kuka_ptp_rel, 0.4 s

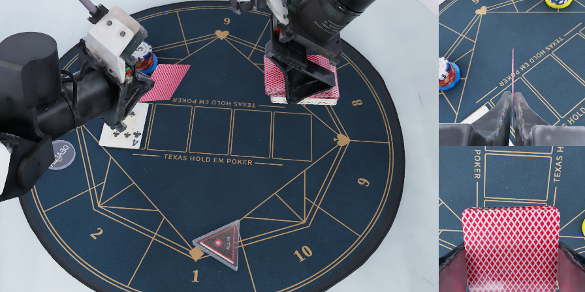R joints 25 123 115 -68 -31 -62, 388 -59 141, -3 56 -83, 100 1 -2, 63. L joints -18 83 32 35 21 13, 371 133 142, 75 -61 -25, -65 -75 -12, 0. Camera -127 16 731, 56 2 -83, 4 -100 0

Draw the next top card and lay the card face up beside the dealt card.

R: GRIP(56.3)
L: PTP_REL {A1 -3.55, A2 2.03, A3 -4.87, A4 7.11, A5 -3.21, A6 45.32}
L: GRIP(0.0)
